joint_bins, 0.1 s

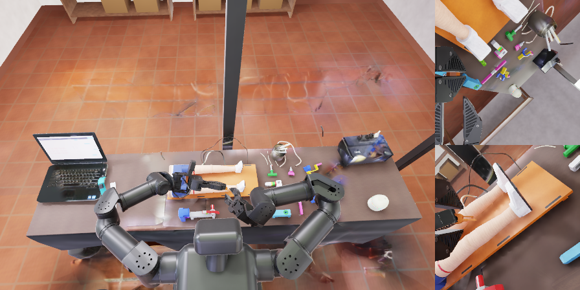R joints -103 -53 100 -149 51 -40 82, 347 -81 198, 70 19 -69, -63 62 -47, 30. L joints -80 53 -96 -106 106 24 -25, 394 -51 179, -4 -95 -32, -71 -20 68, 6. Camera -82 -1 1339, 53 -2 -84, -4 -100 0

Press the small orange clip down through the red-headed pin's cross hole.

119 126 122 126 112 127 130 129 128 128 128 128 128 128 128 0
